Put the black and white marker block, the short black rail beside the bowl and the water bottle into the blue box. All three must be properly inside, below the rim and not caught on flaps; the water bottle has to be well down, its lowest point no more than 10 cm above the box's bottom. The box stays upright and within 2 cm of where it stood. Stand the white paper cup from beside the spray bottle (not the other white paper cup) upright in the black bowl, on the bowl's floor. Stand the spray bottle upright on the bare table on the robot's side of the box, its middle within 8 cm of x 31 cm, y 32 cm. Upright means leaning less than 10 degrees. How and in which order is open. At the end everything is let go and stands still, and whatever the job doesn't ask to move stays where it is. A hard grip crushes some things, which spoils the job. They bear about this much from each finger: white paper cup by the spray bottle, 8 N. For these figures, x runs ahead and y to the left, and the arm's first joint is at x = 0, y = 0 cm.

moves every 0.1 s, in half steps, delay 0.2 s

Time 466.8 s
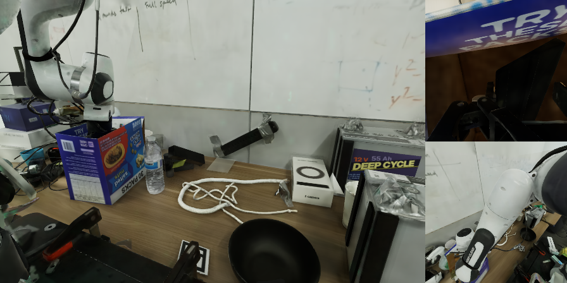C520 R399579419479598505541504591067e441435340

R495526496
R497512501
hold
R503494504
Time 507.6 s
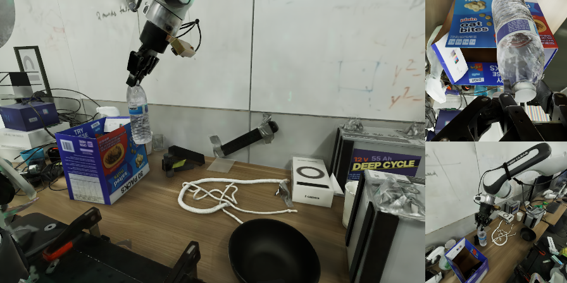C520 R439508414444582507485498401031e484416296

R439386560
R435412563
R435430564e485510550
R436448565e491516558
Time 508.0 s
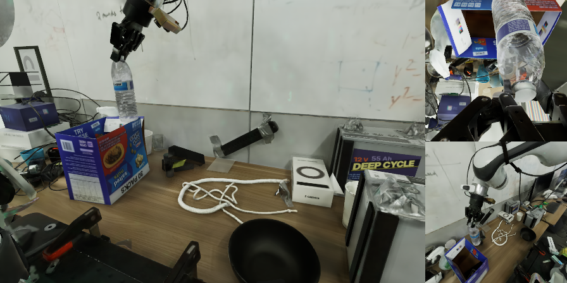C520 R427494419444583507486498401031e480415298

R439460569
R442470572
R466474564505502504490
R465484565505502504490
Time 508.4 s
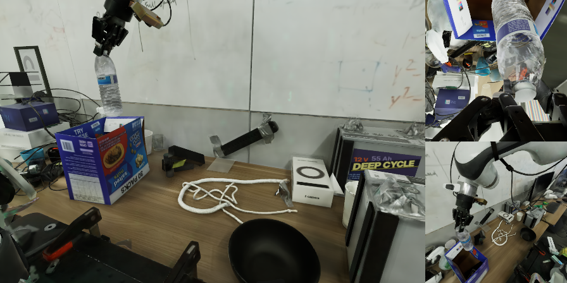C520 R414492424445583505486497401030e477416305

R463496569506504505490
R455504572506504507490
R464528563504502506490e524548566
R478550556504502506490
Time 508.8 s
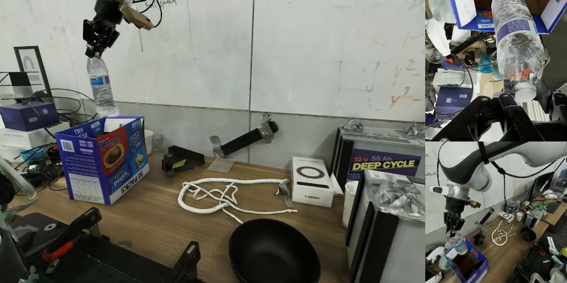C520 R405494429445584506486498401030e475418311

R492560549503502508490
R502572543503502508490
R507582536501502507490
R507590532502502505490
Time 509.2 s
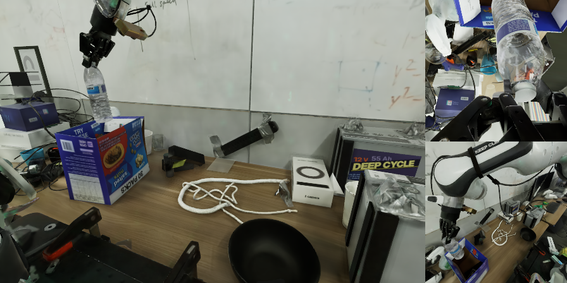C520 R401503432445583506486498401030e476422317

R506564529504502506490
R504566529505500504490e531548539
R506572529
R506586529
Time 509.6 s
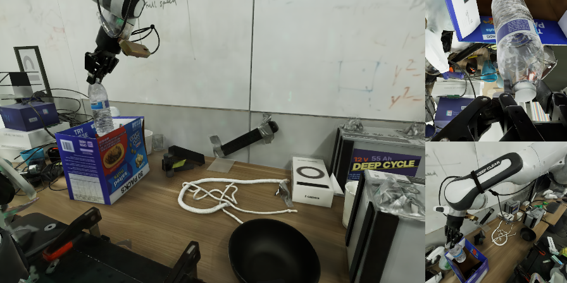C520 R402514432444583506485497401030e479427321

R504568529
R502574525
R503578528
R503592526
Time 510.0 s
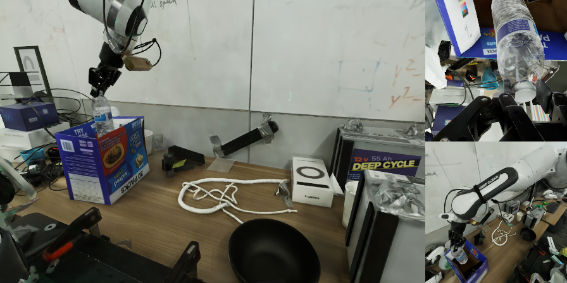C520 R402526433444583506485497401030e482432325

R503572526
R502578525e519560540
R503578528e519562540
R504582529
